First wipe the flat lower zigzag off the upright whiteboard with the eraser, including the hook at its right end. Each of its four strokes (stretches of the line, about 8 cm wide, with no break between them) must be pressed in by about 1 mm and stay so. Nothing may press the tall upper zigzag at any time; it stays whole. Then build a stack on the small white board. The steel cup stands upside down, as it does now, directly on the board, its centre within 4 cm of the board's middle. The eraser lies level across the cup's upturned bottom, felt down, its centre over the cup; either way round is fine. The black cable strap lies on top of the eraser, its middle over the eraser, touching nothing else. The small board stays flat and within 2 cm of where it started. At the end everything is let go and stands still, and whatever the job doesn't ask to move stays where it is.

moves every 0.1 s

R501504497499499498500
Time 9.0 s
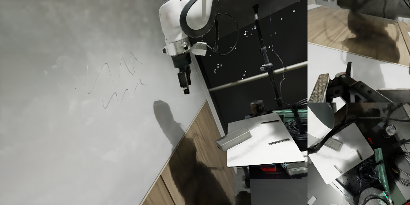C510 R528537417489596526460520411088e630431345

R502507493498497496500
R506518484494493490500
R510526475491490485500
R512537465487486479500
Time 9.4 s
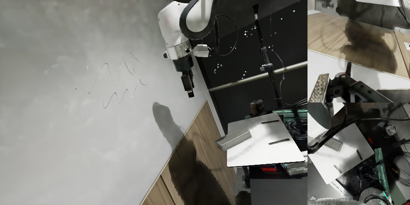C510 R531542412497598521467519408088e628431346

R512543459485483475500
R512547455483481472500
R511549454482480471500
R509545459482482473500
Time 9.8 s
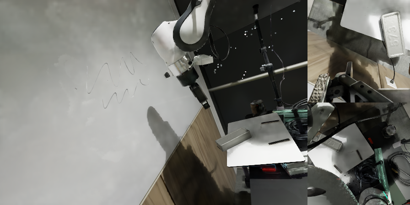C510 R537557398522597509489511401088e617432352

R507540464484484475500
R503529474487488482500
R500519481490491487500
R499508489493495492500
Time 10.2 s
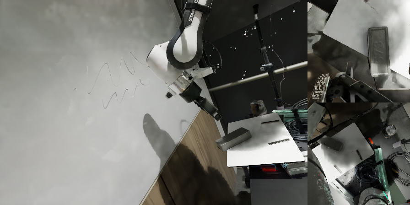C510 R539567391539592502502501400088e605435357

R498500494495497495500
R498496496496499498500
R498495497497499499500
R499495496
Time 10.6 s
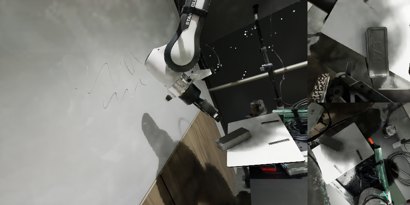C510 R538568390541591501504499400088e603436358

R500495496
R499496497
R499497498
hold
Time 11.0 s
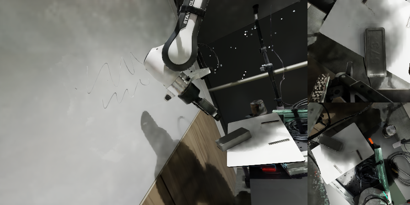C510 R538567390541591499504498400088e603436358

hold
hold
hold
R503505499500500500486
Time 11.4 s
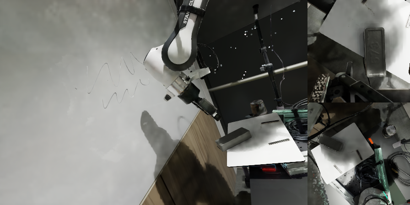C510 R538567389541591499504497400088e603436358

R505509499500500500486
R510521497500499500488
R515532496
R518543495
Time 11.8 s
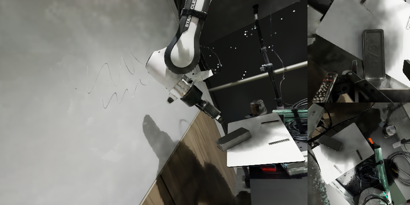C510 R540569388543590499504496400074e602436359

R520550496501498501500
R517550499
R514548502503499501500
R509541505503500502500
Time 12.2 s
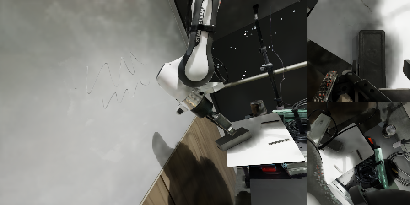C510 R544583385543590497507494400075e597439361

R505536507504501502500
R503527508504501502500
R503521507504501502500
R502513507504501502500
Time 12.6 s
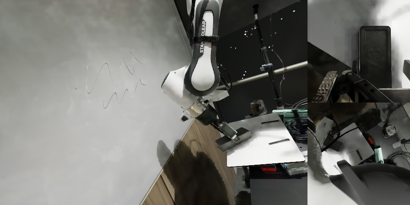C510 R545592385543590497507494400075e592441364

R502508507504501502500
R501505508504501502500
R501504508504501502500
R501504508504501502500
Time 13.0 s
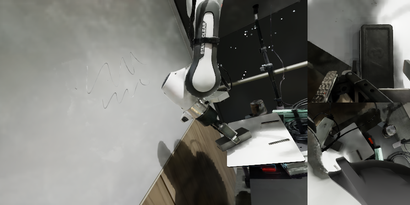C510 R545592386542591498507495400075e592442364

R503504506503501501500
R503503503
R503502501
hold
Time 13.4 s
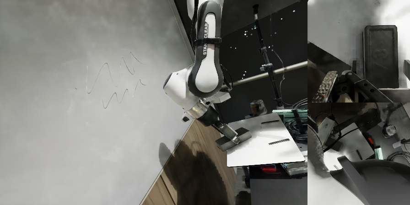C510 R546593387542591500506497400075e592442365

hold
hold
hold
R500500500500500500460
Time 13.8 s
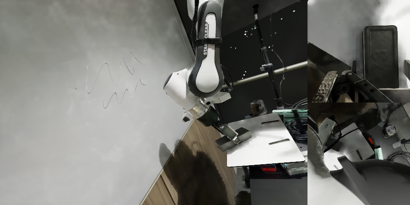C510 R546593387542591500506497400074e592442365

R500500500500500500460
R499500500500500500460
R500500500500500500460
R500500500500500500460
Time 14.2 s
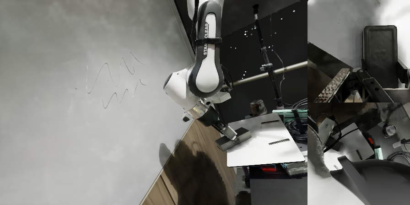C510 R546593387542591500506497400049e592442365

R500500500500500500460
R500491500500499500460
R500483500500499500460
R499459501506497504490
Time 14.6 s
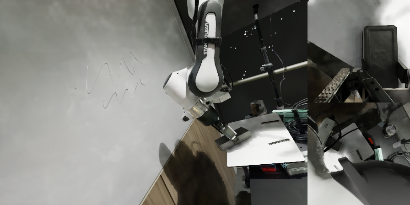C510 R545592388541591501506498400049e594441363

R499436503511494507490
R499416504520489511490
R501405504528486515490
R498405506532484518490
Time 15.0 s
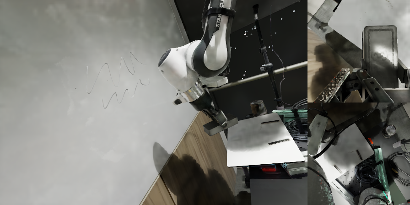C510 R540572392529593523516519403049e609434354

R497411509533484519490
R489422516532484520490
R481432522531484520490
R472441527530484519490
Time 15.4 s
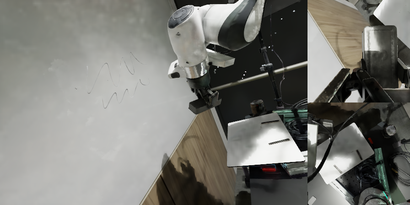C510 R535551397506584553524551417049e629431342

R467446531530485519490
R462449532529485518490
R460450533529485518490
R458450532529485518490
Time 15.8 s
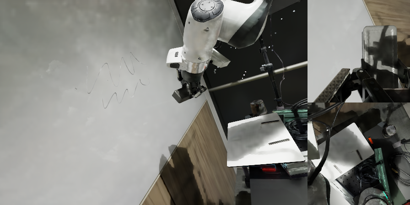C510 R524536407481562576524579443049e633431337

R455448533529485519490
R451446532529485519490
R448445533529485519490
R449449531527487518490
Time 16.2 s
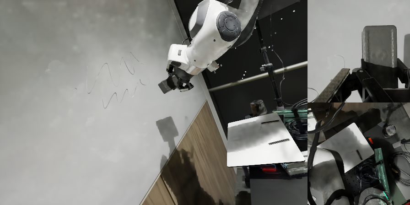C510 R512519419455525586513597479049e630431337

R450454529524488517490
R459466522518491513490
R467475516513493510490
R477484509507496507490
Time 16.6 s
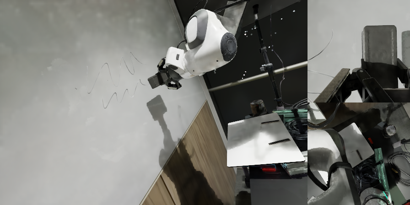C510 R503510425444504583503600497049e624431342

R484488505504499505490
R489490502503500503490
R490490502502500503490
R491491502502500503490
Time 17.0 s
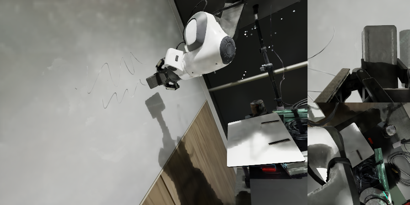C510 R501509426444502583501600499049e622431343

R492491502502500503490
R493493502
R495497502
R497499502
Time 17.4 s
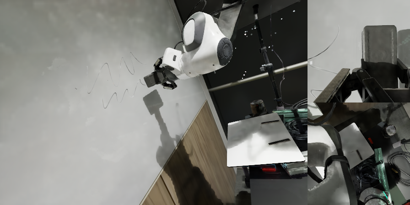C510 R499507426444499583499600500049e621431343

hold
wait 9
R498499501
R494500502
R485500507
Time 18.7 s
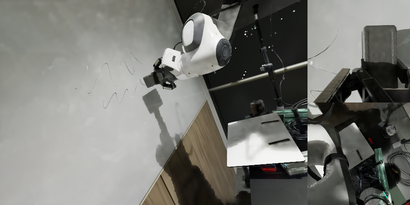C510 R498507426443499582499600501049e620431344

R475501512
R469503516
R465506519
R469507518
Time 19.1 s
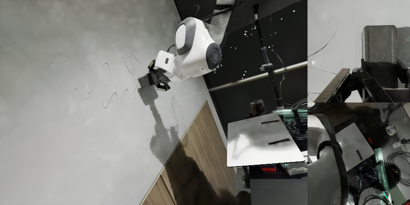C510 R492506430443498582497600500049e616432348

R473507516500501497490
R481506513501501496490
R486504510501501496490
R491503507501501497490
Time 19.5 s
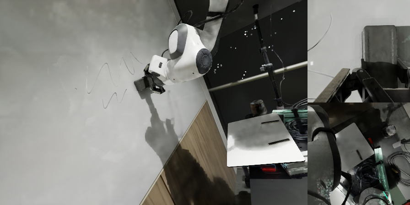C510 R486507432443499582497600499049e611433353

R495502505501501497490
R496502504501501497490
R496502504501501497490
R496502504501501497490
R496502504501501497490
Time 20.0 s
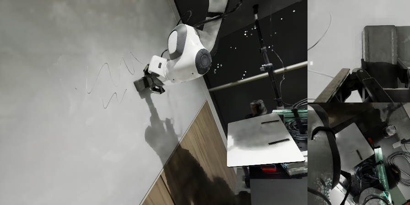C510 R486507433443499582497600500049e611433353

R496502504
R496502503
R497502503
R497502503
